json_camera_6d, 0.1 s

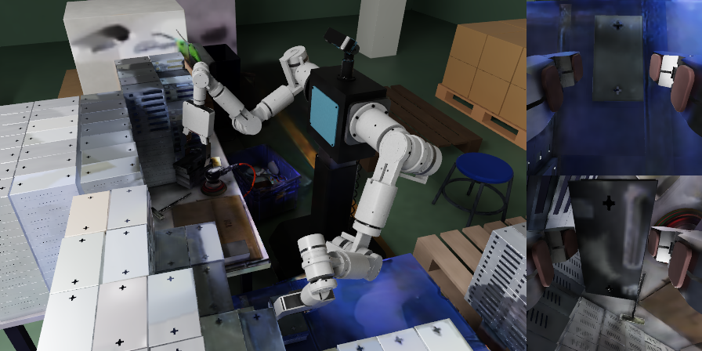R -325 -79 1902, -15 82 56, 80 43 -42, 101. L 90 458 1326, -12 45 89, 97 -13 20, 101. Camera 1228, 0 -83 -56
{"right": {"position": [-0.325, -0.079, 1.902], "rotation": [0.585, -0.383, 0.715, 0.798, 0.430, -0.422], "gripper": 0.101}, "left": {"position": [0.090, 0.458, 1.326], "rotation": [-0.205, -0.885, 0.418, 0.971, -0.130, 0.199], "gripper": 0.101}}

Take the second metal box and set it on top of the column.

{"right": {"position": [-0.326, -0.078, 1.901], "rotation": [0.584, -0.381, 0.716, 0.800, 0.420, -0.429], "gripper": 0.101}, "left": {"position": [0.091, 0.459, 1.329], "rotation": [-0.206, -0.882, 0.424, 0.972, -0.133, 0.195], "gripper": 0.101}}
